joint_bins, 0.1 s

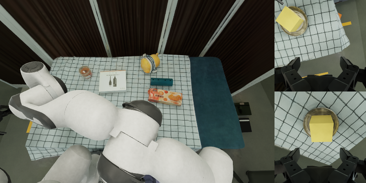R joints 61 46 1 -71 22 127 62, 318 482 158, -19 31 -93, -84 -54 -1, 85. L joints 60 -17 0 -146 0 129 119, 212 615 229, 0 0 -100, -97 24 0, 85. Camera 117 -14 841, 41 1 -91, 1 -100 -1

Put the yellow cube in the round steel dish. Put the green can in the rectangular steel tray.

128 128 128 128 128 128 128 255 128 128 128 128 128 128 128 255
